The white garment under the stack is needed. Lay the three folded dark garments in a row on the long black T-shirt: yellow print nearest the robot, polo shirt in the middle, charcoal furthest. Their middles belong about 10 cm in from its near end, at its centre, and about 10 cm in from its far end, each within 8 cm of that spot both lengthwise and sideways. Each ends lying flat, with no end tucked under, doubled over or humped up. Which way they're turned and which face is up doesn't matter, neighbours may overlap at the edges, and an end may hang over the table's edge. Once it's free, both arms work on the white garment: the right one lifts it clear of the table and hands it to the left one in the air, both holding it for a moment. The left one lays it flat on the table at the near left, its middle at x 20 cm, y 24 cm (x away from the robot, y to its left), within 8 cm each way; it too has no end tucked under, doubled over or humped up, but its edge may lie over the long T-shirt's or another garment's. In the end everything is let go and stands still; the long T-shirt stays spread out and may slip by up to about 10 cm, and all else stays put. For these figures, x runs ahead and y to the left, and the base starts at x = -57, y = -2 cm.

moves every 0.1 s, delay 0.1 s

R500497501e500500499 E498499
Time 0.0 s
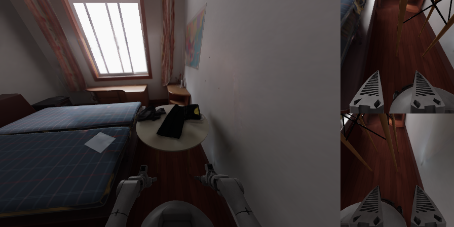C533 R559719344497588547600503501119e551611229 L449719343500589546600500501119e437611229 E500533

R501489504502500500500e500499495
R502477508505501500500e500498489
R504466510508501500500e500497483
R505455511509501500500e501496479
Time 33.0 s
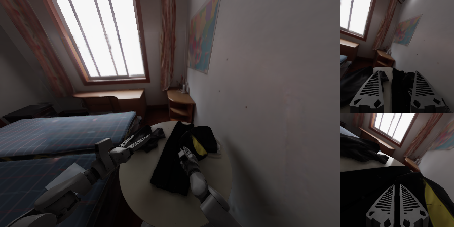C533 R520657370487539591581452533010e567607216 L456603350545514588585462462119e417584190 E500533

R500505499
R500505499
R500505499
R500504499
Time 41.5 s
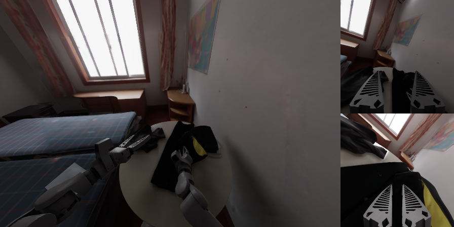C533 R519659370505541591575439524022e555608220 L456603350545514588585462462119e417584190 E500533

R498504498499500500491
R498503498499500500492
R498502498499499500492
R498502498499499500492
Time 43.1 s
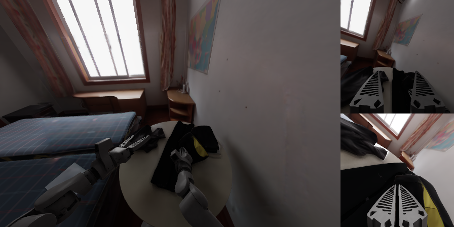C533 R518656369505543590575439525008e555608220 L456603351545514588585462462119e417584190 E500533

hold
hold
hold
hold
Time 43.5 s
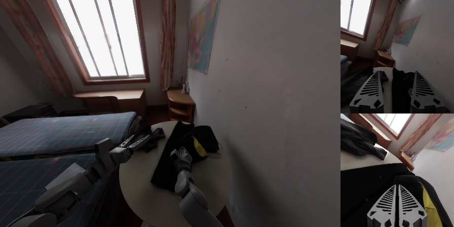C533 R518656370505543590575439525008e555608220 L456603351545514588585462462119e417584190 E500533

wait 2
R501501499499500502492e500500498
R503501497498499505492e504499494
R507499494496498509493e509498488
R507493490496495513492e515496482
R505483487497493515492e519494476
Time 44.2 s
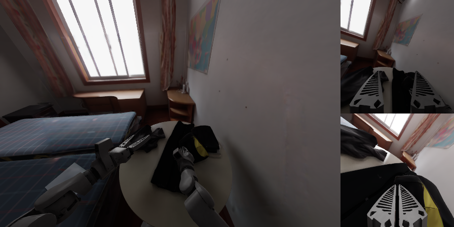C533 R520654369498546589579447529008e558607217 L456603351545514588585462462119e417584190 E500533

R502471482498490516493e522492473
R498457478500487515493e524489472
R493446473502485512492e525487472
R486440468503483510493e524486474
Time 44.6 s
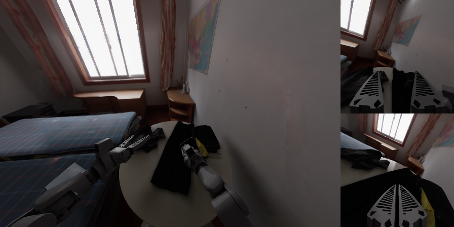C533 R520640363476545586583464542008e566604208 L456603350545514588585462462119e417584190 E500533

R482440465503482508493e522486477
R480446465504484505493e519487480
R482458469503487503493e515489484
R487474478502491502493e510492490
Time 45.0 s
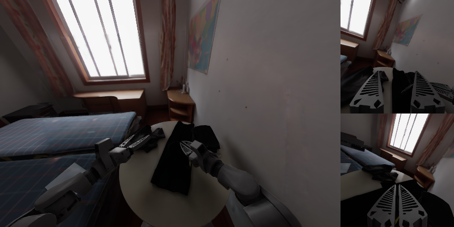C533 R514618350453538580575470559008e574600200 L456603350545514588585462462119e417584190 E500533

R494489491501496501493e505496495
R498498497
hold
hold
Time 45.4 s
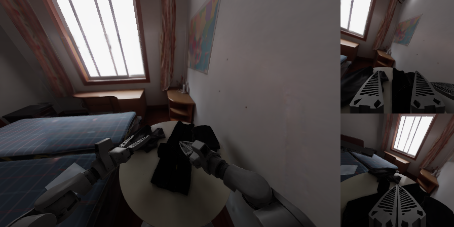C533 R512613347449536578572469562000e576598198 L456603350545514588585462462119e417584190 E500533

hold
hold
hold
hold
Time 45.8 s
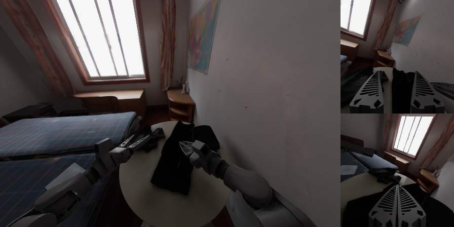C533 R512613346448536577572470562000e576598198 L456603350545514588585462462119e417584190 E500533

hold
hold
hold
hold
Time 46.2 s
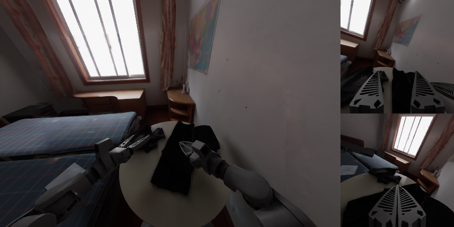C533 R512613346448536577572470562000e576598198 L456603350545514588585462462119e417584190 E500533

R500500500500500500540
R500500500500500500540
R500500500500500500540
R500500500500500500525
R500500500500500500516
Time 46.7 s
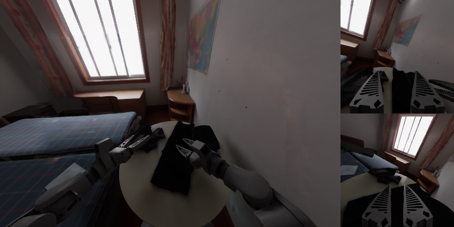C533 R512613346448536577572470562049e576598198 L456603350545514588585462462119e417584190 E500533

R500500500500500500506
hold
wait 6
R497510500499499500500e499501502
R491535499495496501500e497504506
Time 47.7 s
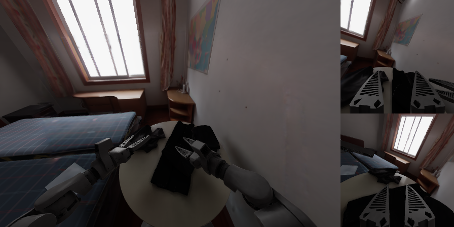C533 R512613346448536577572470563059e576598199 L456603350545514588585462462119e417584190 E500533

R484564498490494503500e495508511
R483578497487493505500e493510515
R485577494487494506500e492510516
R491564494490496506500e493508514
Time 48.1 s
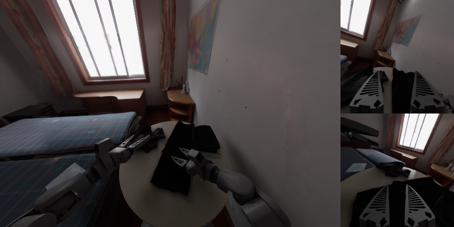C533 R505638344439544566567483572059e574601202 L456603350545514588585462462119e417584190 E500533

R495541496493497504500e495506510
R498517500497499502500e497503506
R499503502
hold
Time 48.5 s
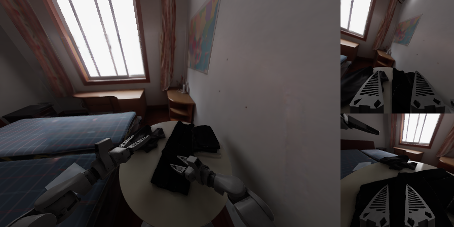C533 R503652342435546561565492576059e572603205 L456603350545514588585462462119e417584190 E500533

hold
hold
hold
hold
hold
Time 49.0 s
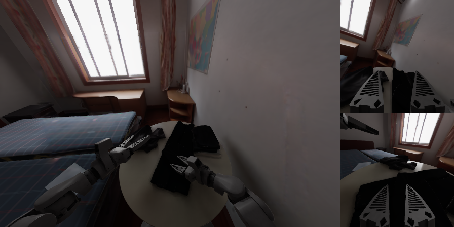C533 R503652342435546561565492575059e572603205 L456603350545514588585462462119e417584190 E500533

hold
R499502501
R499504501
R498505500
R498504500
R498504500
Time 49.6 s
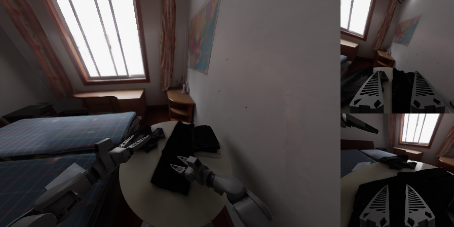C533 R503654342435546561565492575059e572603206 L456603350545514588585462462119e417584190 E500533

R498504500
R498503500
R498503500
R498503500
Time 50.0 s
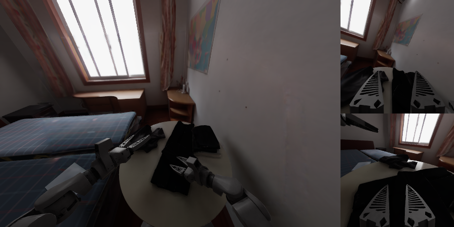C533 R503655342435546561565492575059e572603206 L456603350545514588585462462119e417584190 E500533

R499503500
R499503500
R499503500
R499503500
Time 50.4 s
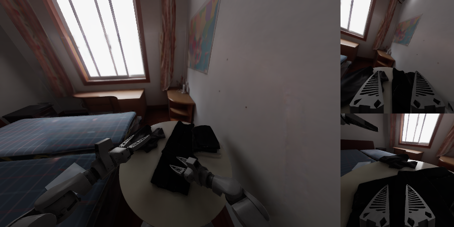C533 R502656342435546561565493575059e572603206 L456603350545514588585462462119e417584190 E500533

R499503500
R499503500
R499503500
R499502500
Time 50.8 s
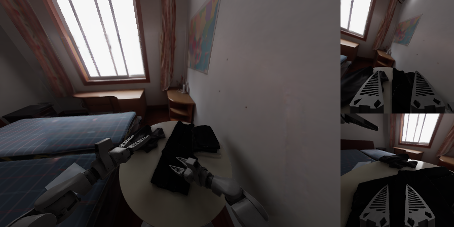C533 R502657342435546561565493575059e572603206 L456603350545514588585462462119e417584190 E500533

R499502500
R499502500
hold
hold
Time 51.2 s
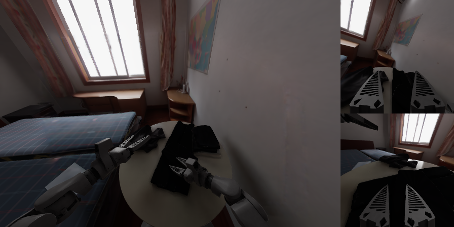C533 R502657342435546561565493575059e571603206 L456603350545514588585462462119e417584190 E500533

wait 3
R500501501
R500502501
R500503500
R500503500
R500503500
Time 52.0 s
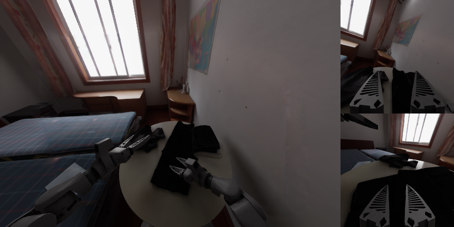C533 R502658343435546561565492575059e571603207 L456603350545514588585462462119e417584190 E500533

R500502500
hold
hold
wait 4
R501501500500500500460
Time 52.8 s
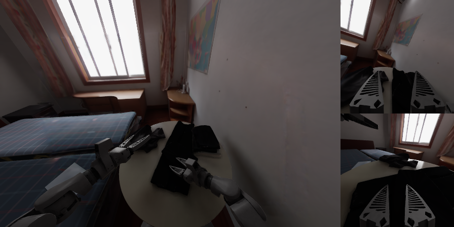C533 R502658343435545561565492575059e571603207 L456603350545514588585462462119e417584190 E500533

R501501500500500500460
R500503499499500500460
R501503499499500500483
R501503499499500499491
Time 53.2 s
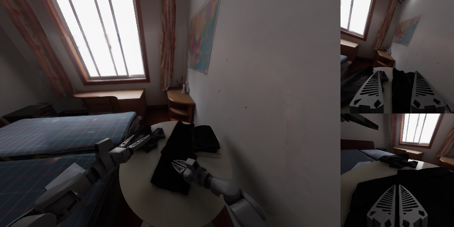C533 R501658343435545561565492575010e571603207 L456603350545514588585462462119e417584190 E500533

R501503499499500499491
R501503499500500500491
R501502499
R501496499
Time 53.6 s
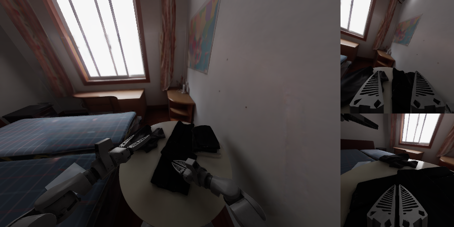C533 R501658343435545561565492575010e571603207 L456603350545514588585462462119e417584190 E500533

R502490499
R501486499
R501489501
R501495501
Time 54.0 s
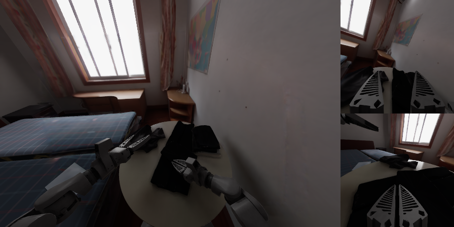C533 R501656342435546561565493575010e571603206 L456603350545514588585462462119e417584190 E500533

R501497501
R501497501
R501497501
R501497501
R500498500
hold
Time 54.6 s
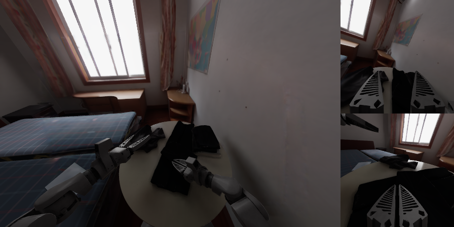C533 R502655342435546561565492575010e572603205 L456603350545514588585462462119e417584190 E500533

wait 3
R500490484501498500491e506493488
R499470454502493502491e517478465
R496465442501491503491e520472460
R494482462500494502491e512482476
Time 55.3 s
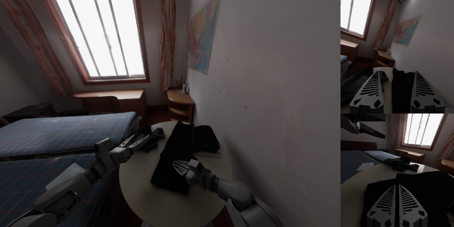C533 R502647333431543558561491579009e575599200 L456603350545514588585462463119e417584190 E500533

R496497486
R498500498
hold
hold
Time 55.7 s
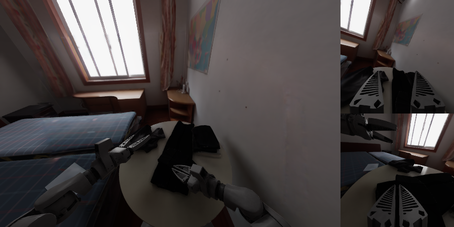C533 R501645327429543556559491581009e578595194 L456603350545514588585462463119e417584190 E500533

R499507487499498500491e500495493
R497523455499494499491e500482477
R497536427498490497491e500470465
R497533429497490498491e499473470
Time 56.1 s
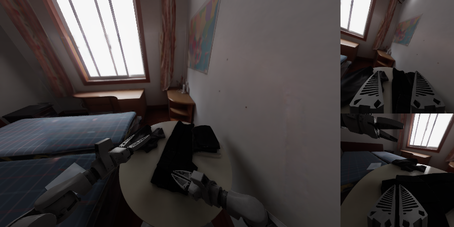C533 R501649316426543552554491584009e578592190 L456603350545514588585462463119e417584190 E500533

R498517462497495499491e499486485
R500507489
R501502499
R501502499
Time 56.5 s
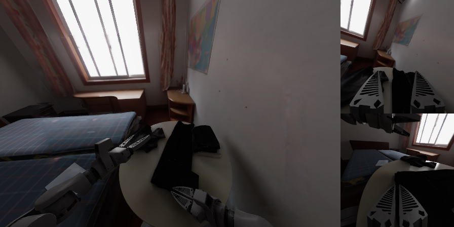C533 R500655303424545546548492587009e578586184 L456603350545514588585462463119e417584190 E500533

R501502499
R501502500
R501502500
hold
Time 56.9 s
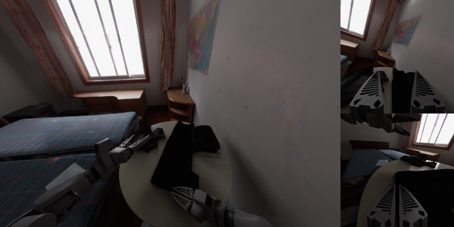C533 R500655302424546546548493587009e578586183 L456603350545514588585462463119e417584190 E500533

hold
hold
R500495500500500500540
R500489500500500500540
R500485500500500500540
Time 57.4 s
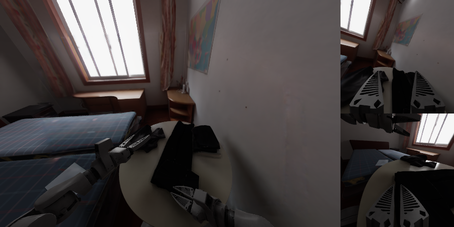C533 R500654303424546546548492587030e578585183 L456603350545514588585462463119e417584190 E500533

R500485500500500500517
R500485499500500500508
R500488499
R500488499
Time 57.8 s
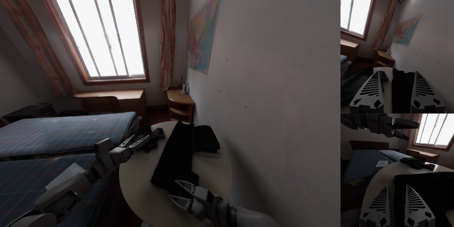C533 R500648303424546546548492587058e578584182 L456603350545514588585462463119e417584190 E500533

R500486499
R499484499
R499485499
R499485499
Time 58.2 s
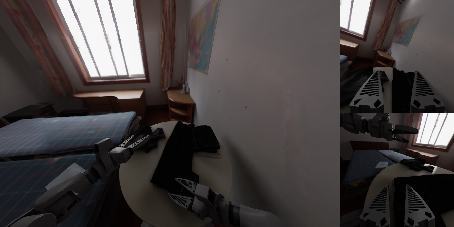C533 R500643303424546546548492587058e578582181 L456603350545514588585462463119e417584190 E500533

R499487499
R500493499
R500498499
hold
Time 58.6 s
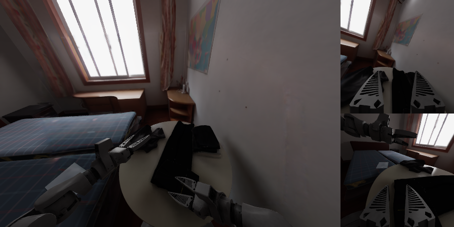C533 R500639303424546546548492587058e579581180 L456603350545514588585462463119e417584190 E500533

hold
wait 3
R503500509500502501500e499503503
R513503534501509501500e496513511
R529508568502518500500e492526523
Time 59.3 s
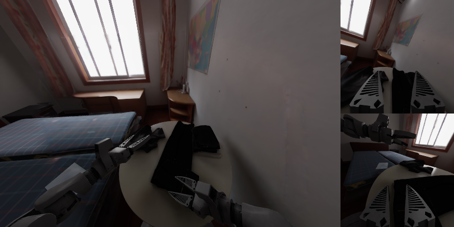C533 R501639305425545548550492586058e578583181 L456603350545514588585462463119e417584190 E500533

R542508593503524500500e489537536
R554506610503529501500e486543549
R563504617502531502500e484545560
R566500615502531501500e483542569
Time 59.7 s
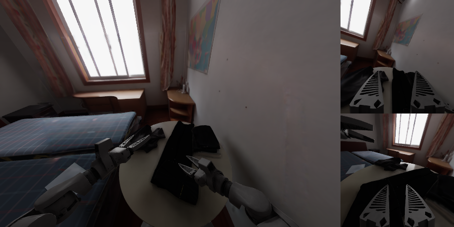C533 R520643342447544572578491562058e574596195 L456603350545514588585462463119e417584190 E500533

R563495606501530501500e483536573
R556491593500527501500e483528575
R546489578499522500500e485519571
R534487562498517500500e487512563
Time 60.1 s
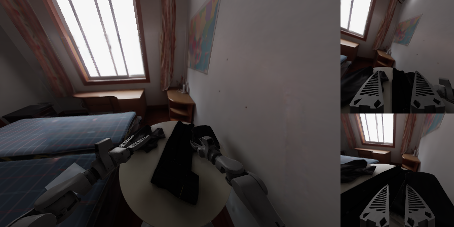C533 R545643381480544587596492527058e567608221 L456603350545514588585462463119e417584190 E500533

R523487546499512500500e490506550
R512490528500507500500e493502531
R503495512e497501514
R498499504
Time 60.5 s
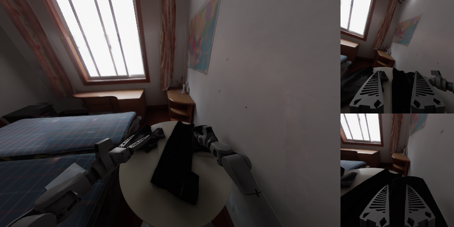C533 R554639396493545589599492512058e563611237 L456603350545514588585462463119e417584190 E500533

R498501501
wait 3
R499504500
R500507499
R500508499
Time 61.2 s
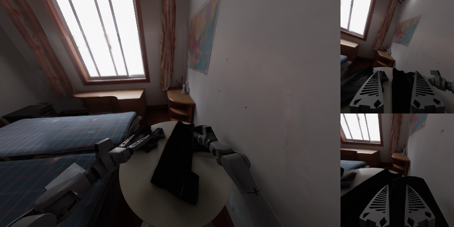C533 R554640397493546589599492512058e563611238 L456603350545514588585462463119e417584190 E500533

R500509498
R500508498
R500507498
R500506498
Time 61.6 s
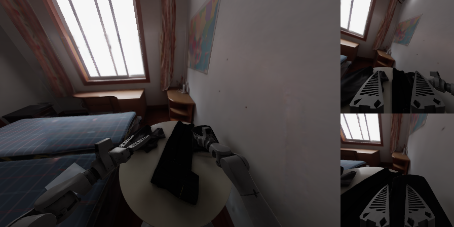C533 R554643396493546589599493512058e563611237 L456603350545514588585462463119e417584190 E500533

R500506498
R501505499
R502505499
R501504499
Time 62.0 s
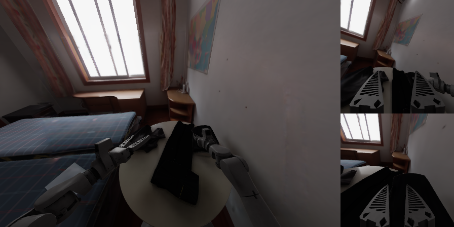C533 R553645396493546589599493512058e563611236 L456603350545514588585462463119e417584190 E500533

R501504499
R501503499500499499500
R502503499
R502503499
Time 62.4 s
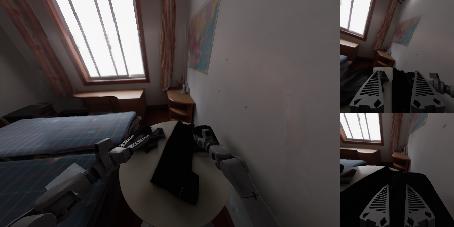C533 R553646395492546589599493512058e563611236 L456603350545514588585462463119e417584190 E500533

R502503499
R501503499
R501503499
R501503500
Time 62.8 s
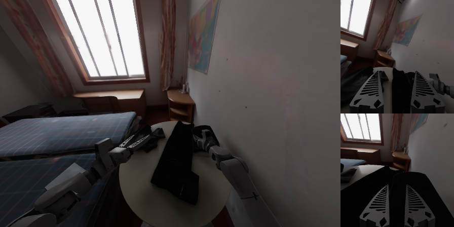C533 R553647395492546589599492513058e564611235 L456603350545514588585462463119e417584190 E500533

R501503500
R501503499
R501503499
R501504498
